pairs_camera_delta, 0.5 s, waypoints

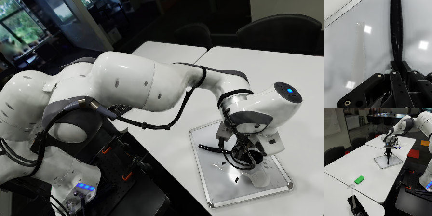R 283 176 663, -4 62 78, 49 -67 56, 13. Camera 684, -40 -66 -64

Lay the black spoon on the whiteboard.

position x=-1 y=+0 z=-1 rotation rx=-0.2 ry=-0.1 rz=-0.2 grip=+21
